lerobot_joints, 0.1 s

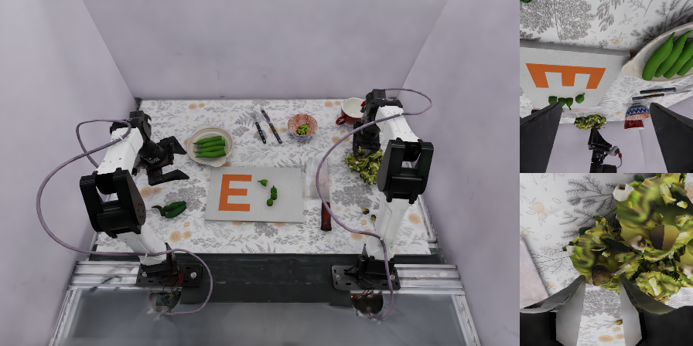R joints -5 121 102 -59 0 3, 424 -339 78, 22 -3 -97, -14 -99 0, 34. L joints 10 96 78 -67 16 -93, 329 284 134, 13 -26 -96, 97 24 7, 92. Camera -198 2 934, 53 2 -85, 2 -100 -2
{"right_j1.pos": -5.3, "right_j2.pos": 120.7, "right_j3.pos": 101.8, "right_j4.pos": -58.6, "right_j5.pos": 0.4, "right_j6.pos": 3.5, "right_grip.pos": 36, "left_j1.pos": 10.3, "left_j2.pos": 95.8, "left_j3.pos": 78.0, "left_j4.pos": -67.3, "left_j5.pos": 16.3, "left_j6.pos": -93.1, "left_grip.pos": 99}

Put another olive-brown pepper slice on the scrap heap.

{"right_j1.pos": -5.8, "right_j2.pos": 114.0, "right_j3.pos": 96.8, "right_j4.pos": -61.2, "right_j5.pos": -0.1, "right_j6.pos": 0.7, "right_grip.pos": 47, "left_j1.pos": 10.3, "left_j2.pos": 95.8, "left_j3.pos": 78.0, "left_j4.pos": -67.3, "left_j5.pos": 16.3, "left_j6.pos": -93.1, "left_grip.pos": 100}
